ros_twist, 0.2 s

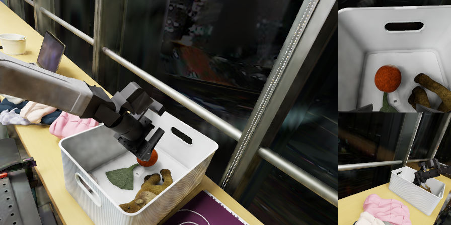R 612 7 110, 71 16 -68, 21 -98 -1, 74. Camera 310 -412 551, 59 64 -48, 79 -57 21

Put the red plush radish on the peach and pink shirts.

twist: {linear: {x: 0.074, y: 0.023, z: -0.119}, angular: {x: 0.01, y: -0.05, z: 0.09}}
gripper: {position: 0.074}
